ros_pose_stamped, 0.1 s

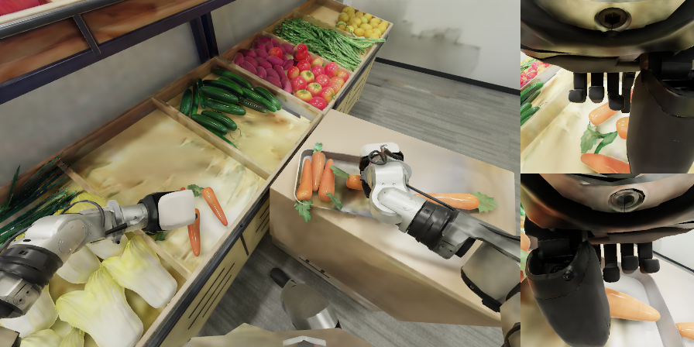R 367 -259 362, -2 -15 -99, 99 -17 0, 30, tips -28 86 182, -25 131 191, -32 92 126, -46 99 117, -68 102 119. L 291 280 329, 5 25 -97, -24 94 23, 71, tips -66 -64 183, -69 -151 190, -57 -90 120, -69 -97 107, -91 -102 104. Camera 77 22 830, 58 3 -81, 0 -100 -4
right_pose: {position: {x: 0.3666, y: -0.2586, z: 0.3624}, orientation: {x: 0.762, y: 0.643, z: -0.057, w: 0.049}}
right_gripper: {position: 0.0300}
right_thumb: {thumb_x: -0.0279, thumb_y: 0.0855, thumb_z: 0.1822}
right_index: {index_x: -0.0245, index_y: 0.1306, index_z: 0.1912}
right_middle: {middle_x: -0.0316, middle_y: 0.0920, middle_z: 0.1262}
right_ring: {ring_x: -0.0459, ring_y: 0.0989, ring_z: 0.1174}
right_little: {little_x: -0.0680, little_y: 0.1017, little_z: 0.1187}
left_pose: {position: {x: 0.2914, y: 0.2796, z: 0.3291}, orientation: {x: -0.118, y: 0.985, z: 0.124, w: 0.038}}
left_gripper: {position: 0.0706}
left_thumb: {thumb_x: -0.0656, thumb_y: -0.0638, thumb_z: 0.1826}
left_index: {index_x: -0.0688, index_y: -0.1511, index_z: 0.1898}
left_middle: {middle_x: -0.0570, middle_y: -0.0902, middle_z: 0.1203}
left_ring: {ring_x: -0.0695, ring_y: -0.0971, ring_z: 0.1067}
left_little: {little_x: -0.0907, little_y: -0.1021, little_z: 0.1036}

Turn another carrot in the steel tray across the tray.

right_pose: {position: {x: 0.3648, y: -0.2576, z: 0.3737}, orientation: {x: 0.762, y: 0.644, z: -0.054, w: 0.047}}
right_gripper: {position: 0.0000}
right_thumb: {thumb_x: -0.0279, thumb_y: 0.0851, thumb_z: 0.1825}
left_pose: {position: {x: 0.2912, y: 0.2797, z: 0.3289}, orientation: {x: -0.118, y: 0.985, z: 0.123, w: 0.038}}
left_gripper: {position: 0.0686}
left_thumb: {thumb_x: -0.0657, thumb_y: -0.0631, thumb_z: 0.1827}
left_index: {index_x: -0.0688, index_y: -0.1519, index_z: 0.1898}
